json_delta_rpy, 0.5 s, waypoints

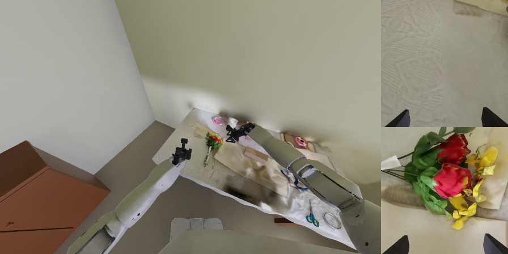R 696 -255 161, 21 53 -82, 93 -36 1, 64. L 556 102 192, 69 -13 -71, -17 -98 1, 62. Base. Camera 158 60 909, 66 0 -75, 1 -100 0

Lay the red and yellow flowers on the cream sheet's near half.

{"right": {"rotation": {"roll": 0.3, "pitch": -0.1, "yaw": 0.3}, "grip": 0.70}, "left": {"position": {"x": 0.2, "y": 0.3, "z": -0.1}, "rotation": {"roll": 0.0, "pitch": 0.1, "yaw": 0.2}, "grip": 0.70}, "base": {"forward": 1.6, "left": 24.0, "turn_left": 2.3}}
